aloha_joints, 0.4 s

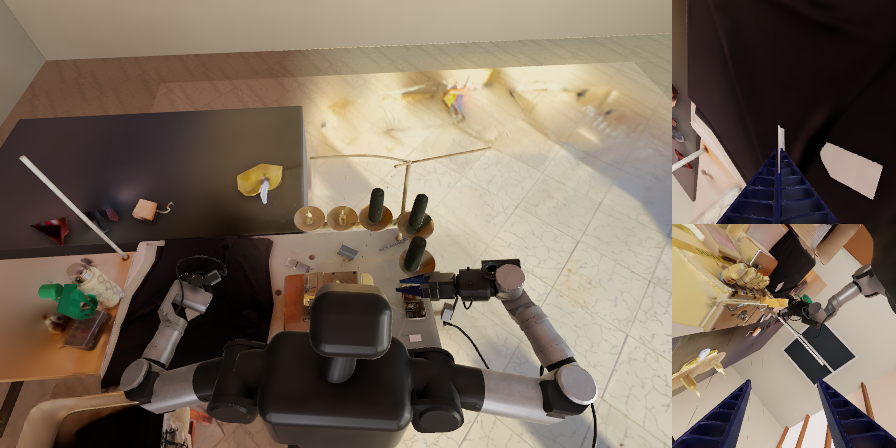R joints 15 -87 -23 -116 -157 66 52, 274 -175 363, 5 92 -38, -70 30 65, 63. L joints 6 64 4 -103 33 61 126, 368 567 71, 47 34 -82, -66 -48 -58, 2. Camera -164 -14 1313, 56 3 -83, 4 -100 -1
[0.112, 1.117, 0.063, -1.792, 0.582, 1.058, 2.193, 0.02, 0.260, -1.523, -0.399, -2.032, -2.747, 1.152, 0.900, 0.61]

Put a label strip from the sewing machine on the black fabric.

[0.094, 1.082, 0.028, -1.745, 0.547, 1.022, 2.200, 0.00, 0.260, -1.523, -0.399, -2.032, -2.747, 1.152, 0.900, 0.61]
